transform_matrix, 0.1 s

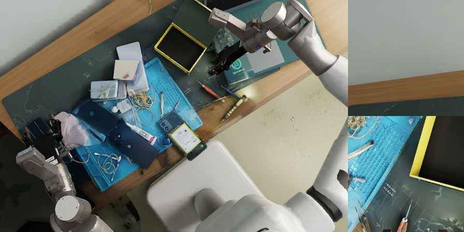R 419 -288 81, 14 63 -76, 49 -71 -50, 45. L 573 226 198, 95 -17 -28, -18 -98 1, 70. Camera 288 -21 1093, 8 -7 -99, -62 -79 0
right matrix: 0.862 0.487 0.141 0.419 0.300 -0.714 0.632 -0.288 0.408 -0.502 -0.762 0.081; gripper: 0.045
left matrix: 0.274 -0.177 0.945 0.573 -0.042 -0.984 -0.172 0.226 0.961 0.007 -0.278 0.198; gripper: 0.070

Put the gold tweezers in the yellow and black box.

right matrix: 0.812 0.582 0.053 0.410 0.465 -0.698 0.545 -0.274 0.354 -0.418 -0.837 0.087; gripper: 0.044
